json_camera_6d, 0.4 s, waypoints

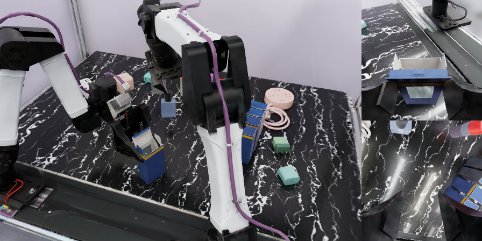R -14 -97 850, 15 31 94, 96 -28 -5, 55. L -82 75 793, 72 45 -53, -70 47 -54, 62. Camera 651, 0 -78 -63
{"right": {"position": [-0.014, -0.097, 0.850], "rotation": [-0.249, -0.906, 0.343, 0.958, -0.283, -0.053], "gripper": 0.055}, "left": {"position": [-0.082, 0.075, 0.793], "rotation": [-0.011, -0.758, -0.653, -0.699, 0.473, -0.537], "gripper": 0.062}}

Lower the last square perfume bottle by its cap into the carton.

{"right": {"position": [-0.014, -0.117, 0.924], "rotation": [-0.132, -0.939, 0.318, 0.991, -0.135, 0.012], "gripper": 0.055}, "left": {"position": [-0.085, 0.084, 0.804], "rotation": [0.044, -0.772, -0.634, -0.678, 0.443, -0.586], "gripper": 0.057}}
